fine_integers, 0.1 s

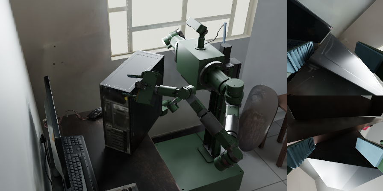R 304 -80 -33, 80 56 24, -57 82 -1, 86. L 527 252 434, 65 -74 -15, -48 -56 68, 85. Camera 871 1411 1201, -28 -78 -56, -94 34 0
30446,-7959,-3329,-4081,12806,5107,8600,52749,25214,43426,18578,-939,11097,8539

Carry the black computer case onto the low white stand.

30648,-7902,-3248,-4084,12785,5100,8571,52733,25206,43427,18579,-943,11105,8599
